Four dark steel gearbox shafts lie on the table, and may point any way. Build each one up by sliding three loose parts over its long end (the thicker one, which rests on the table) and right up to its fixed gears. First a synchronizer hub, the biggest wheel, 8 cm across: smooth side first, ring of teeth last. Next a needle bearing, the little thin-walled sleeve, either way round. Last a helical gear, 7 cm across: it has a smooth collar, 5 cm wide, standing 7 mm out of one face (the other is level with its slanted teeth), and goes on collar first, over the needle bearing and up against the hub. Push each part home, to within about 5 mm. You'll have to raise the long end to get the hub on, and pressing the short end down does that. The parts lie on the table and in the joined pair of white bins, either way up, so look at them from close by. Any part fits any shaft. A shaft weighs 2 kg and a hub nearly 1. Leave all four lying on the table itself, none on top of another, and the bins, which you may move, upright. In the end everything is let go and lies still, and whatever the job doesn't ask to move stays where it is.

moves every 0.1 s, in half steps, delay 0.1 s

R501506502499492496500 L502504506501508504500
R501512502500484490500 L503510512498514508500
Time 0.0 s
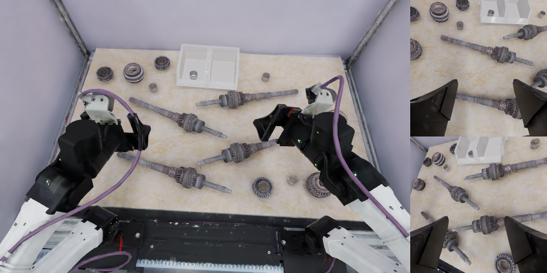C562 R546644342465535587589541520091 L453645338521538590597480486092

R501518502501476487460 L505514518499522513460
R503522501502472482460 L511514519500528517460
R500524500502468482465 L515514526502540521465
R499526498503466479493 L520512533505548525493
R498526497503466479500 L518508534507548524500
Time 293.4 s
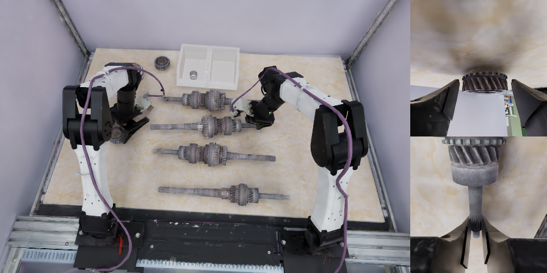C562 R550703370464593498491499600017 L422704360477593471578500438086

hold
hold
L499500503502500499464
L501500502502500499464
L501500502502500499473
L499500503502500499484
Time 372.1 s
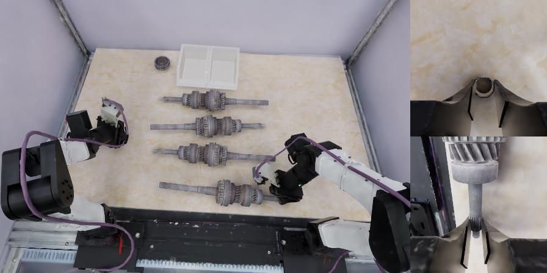C562 R563703300459588478504527596017 L427702362535562571590500456031

R497496499
R497496499
R497496499 L501502497497500499518
R497496499 L501502497497500499518
R497496499 L501502497499500498516
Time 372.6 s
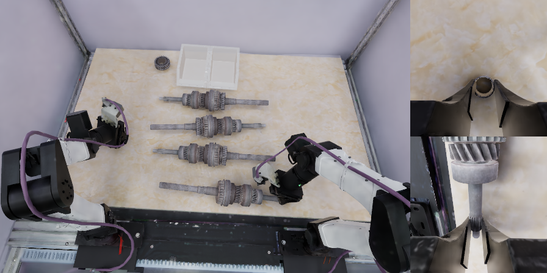C562 R563703300459588478504527596017 L428702362535562570590500455047

R497496499
R497496499 L499496503
R497496499 L499494506
R497496499 L499494506
R497496499 L497496499486500507500
R497496499 L497498492470498513500
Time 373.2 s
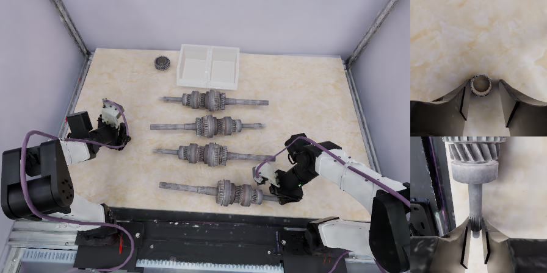C562 R563703300459588478504527596017 L428703361536563569589499455048

R497496499 L493496486456498520500
R497496499 L488496482449496528500
R497496499 L482498474445494530500
R497496499 L478504464440492533500
R497496499 L480506463440494533500
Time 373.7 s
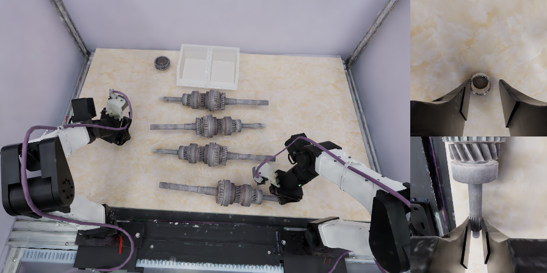C562 R563703300459588478504527596017 L428701361530579554589497455048

R497496499 L479502469441496535500
R497496499 L480496475444496535500
R497496499 L480494477446496534500
R497496499 L482490476446496534500
R497496499 L482488476446496534500
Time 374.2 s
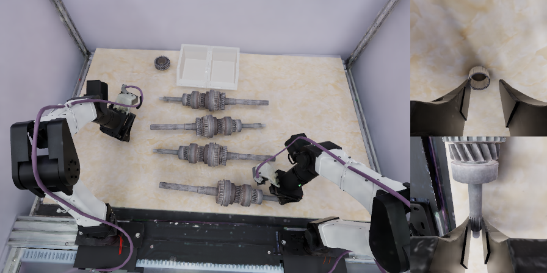C562 R563703300459588478504527596017 L428702359516596523589496455048

R497496499 L482486476446496534500
R497496499 L482484476447496536500
R497496499 L480484475447496536500
R497496499 L482484474447496536500
R497496499 L481484472445496537500
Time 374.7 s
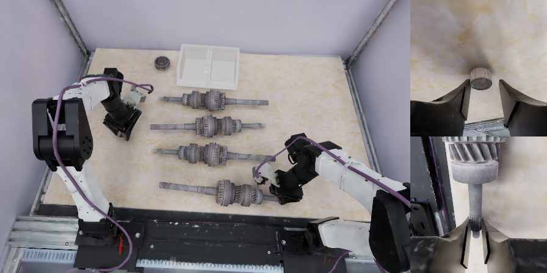C562 R563703300459588478504527596017 L427703360503600498589496454048

R497496499 L481486469444498535500
R497496499 L483488475455498530500
R497496499 L487486480466498525500
R497496499 L488482486479500522500
R497496499 L489480495485500520500
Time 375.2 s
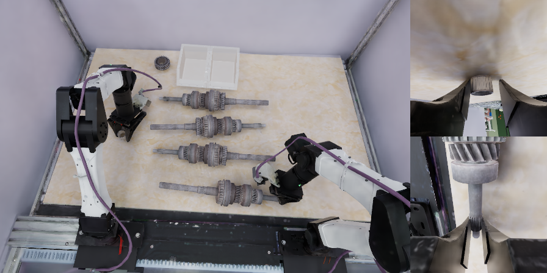C562 R563703300459588478504527596017 L427706359492596474590495456048

R497496499 L491484501488502518500
R497496499 L492490503487502516500
R497496499 L491490501488502515500
R497496499 L492488498490502514500
R497496499 L491488497495500513500
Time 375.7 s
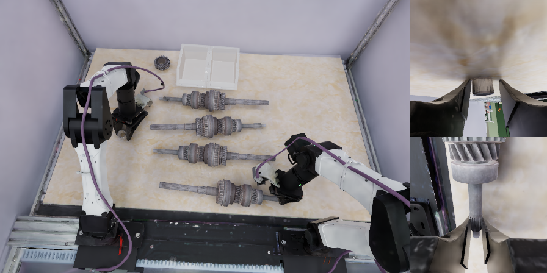C562 R563703300459588478504527596017 L427706361489595469589496456048

R497496499 L491488497496500512500
R497496499 L492488498496500512500
R497496499 L492488498496502512500
R497496499 L492488498495502511500
R497496499 L494488494496502508500
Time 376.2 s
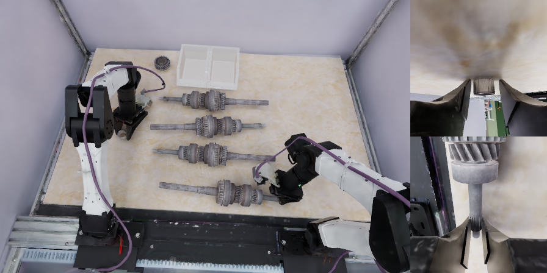C562 R563703300459588478504527596017 L427706361486594468589499455048

R497496499 L494490494
R497496499 L497494495
R497496499 L498496497
R497496499
R497496499
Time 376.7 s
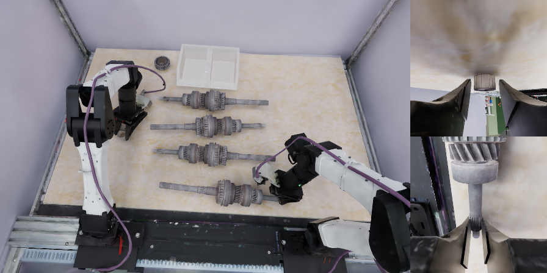C562 R563703300459588478504527596017 L426705360483593466589500455048

R497496499
R497496499 L501500502502500499472
R497496499 L501500502502500499472
R497496499 L501500502502500499479
R497496499 L501500502502500499490
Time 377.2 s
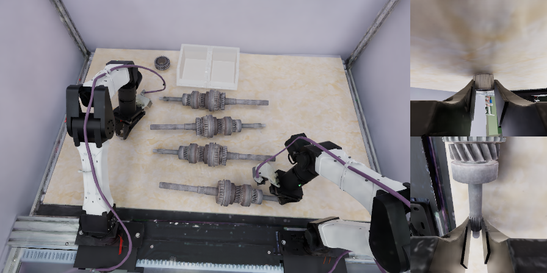C562 R563703300459588478504527596017 L426705360483593466589500455031

R497496499 L501500502502500499490
R497496499 L501500502502500499490
R497496499 L502482503502500496490
R497496499 L505464504
R497496499 L515454497508508483490
R497496499 L522444490513514472490
R497496499 L533446473516520460490
R497496499 L539452464519524453490
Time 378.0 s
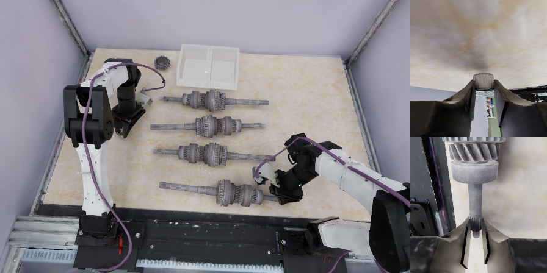C562 R563703300459588478504527596017 L427701360487594469588496453031

R497496499 L541466460520526450490
R497496499 L542478462520528450490
R497496499 L542486459520528448490
R497496499 L544486458520528448490
R497496499 L545484455522528444490
